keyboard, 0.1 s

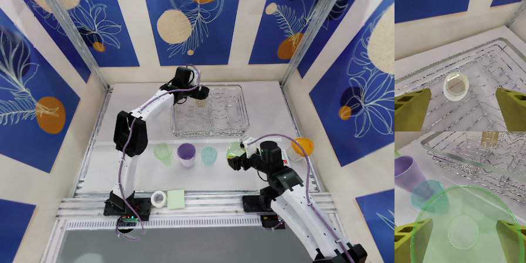R 165 722 319, -57 56 60, 78 13 61, 80. L -1 675 658, 48 60 64, 85 -16 -49, 88. Camera 854, -1 86 51, 100 1 0

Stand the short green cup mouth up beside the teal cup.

R> a1 f2 l1 x41 L> d1 f2 w2 j1 x1
